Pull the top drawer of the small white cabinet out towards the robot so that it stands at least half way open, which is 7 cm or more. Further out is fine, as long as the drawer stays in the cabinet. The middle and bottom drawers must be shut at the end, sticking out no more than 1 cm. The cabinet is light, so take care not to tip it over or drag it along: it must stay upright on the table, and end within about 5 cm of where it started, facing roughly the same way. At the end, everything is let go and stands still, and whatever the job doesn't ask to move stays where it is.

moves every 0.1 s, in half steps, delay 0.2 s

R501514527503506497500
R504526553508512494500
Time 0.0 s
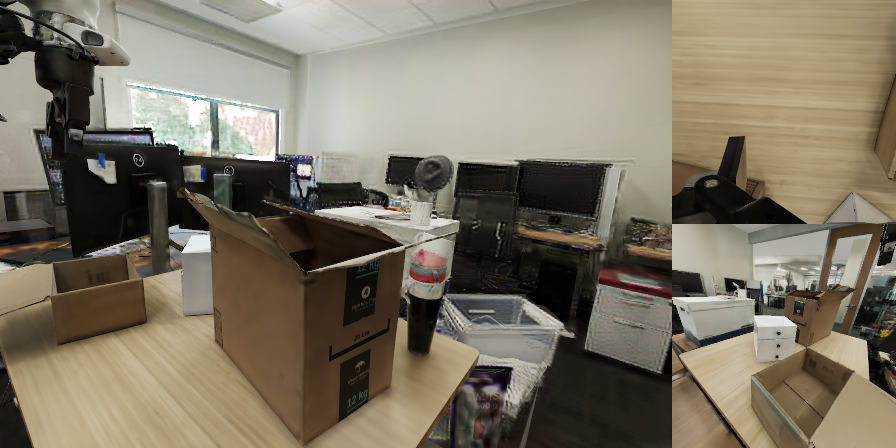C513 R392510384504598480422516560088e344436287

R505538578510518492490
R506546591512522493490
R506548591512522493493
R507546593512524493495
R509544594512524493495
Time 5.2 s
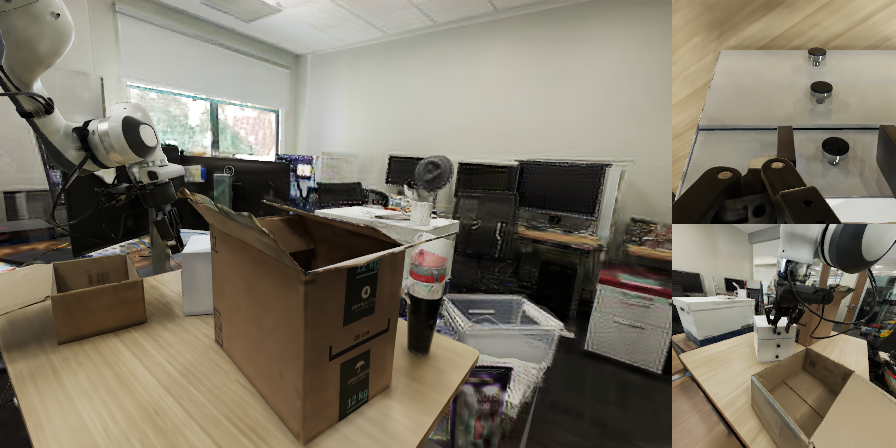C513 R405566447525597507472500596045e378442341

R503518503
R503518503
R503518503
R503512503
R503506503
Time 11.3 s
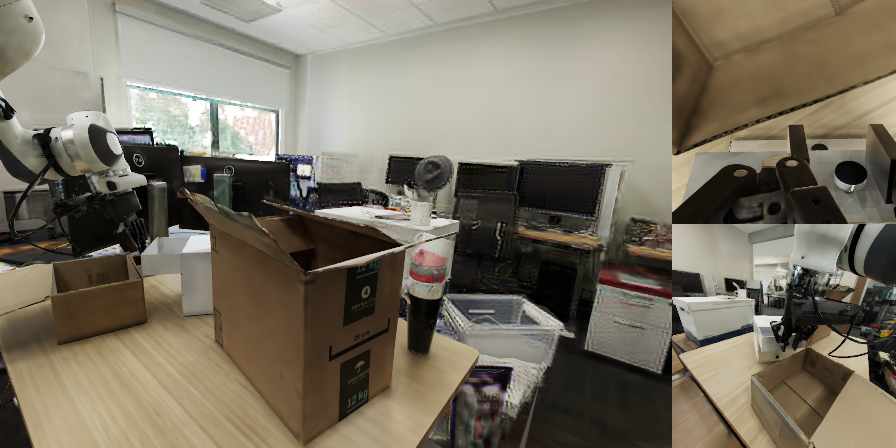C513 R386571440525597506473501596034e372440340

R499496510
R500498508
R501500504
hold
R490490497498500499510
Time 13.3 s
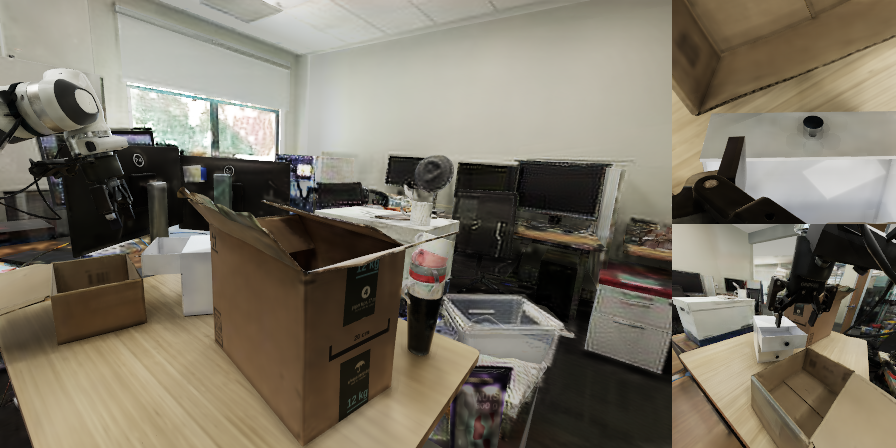C513 R377551440525597507472501596089e363435328

hold
hold
hold
hold
hold
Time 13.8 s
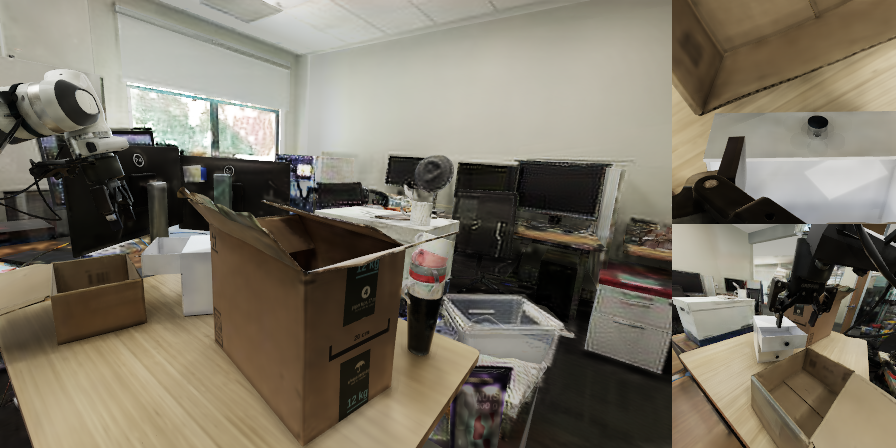C513 R378551439525597506473501596089e363435328

hold
hold
hold
hold
hold
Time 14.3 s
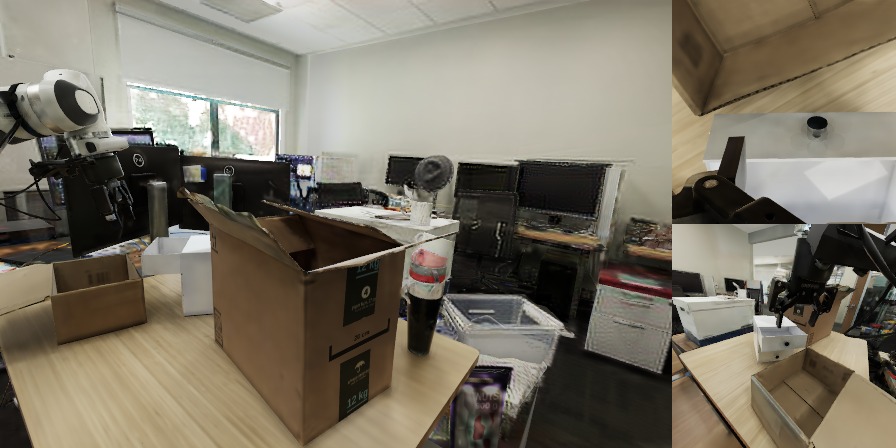C513 R378551439525597506473501596089e363435328

hold
hold
hold
hold
hold
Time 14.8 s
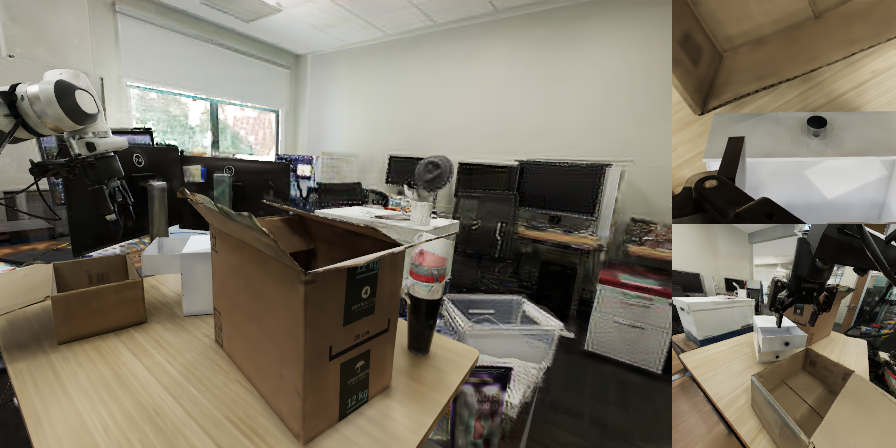C513 R378551439525597506473501596089e363435328

done
